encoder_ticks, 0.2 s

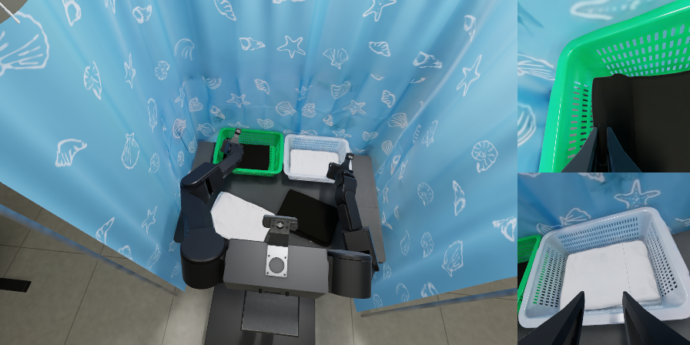R joints -21 24 14 -100 -38 -25 52, 538 -260 211, 84 12 -53, -4 -96 -28, 36. L joints 58 -20 -77 48 48 34 -41, 678 261 108, 68 32 -66, 1 -91 -42, 9. Camera -161 42 1257, 51 3 -86, 9 -100 2
1811,2325,2210,908,1611,1764,2639,36,2710,1819,1173,2592,2598,2433,1585,9

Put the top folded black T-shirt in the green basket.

1811,2325,2210,908,1611,1764,2639,36,2690,1840,1159,2537,2592,2421,1609,0
